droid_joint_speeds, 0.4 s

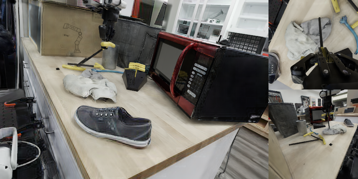R joints 2 1 4 -120 -3 115 61, 515 49 179, -11 -4 -99, 80 59 -11, 13. Camera 136 -659 303, 61 70 -37, 79 -59 18

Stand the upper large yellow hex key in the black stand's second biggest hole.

[0.03, 0.09, 0.02, 0.17, -0.44, 0.16, 0.25, 1.00]
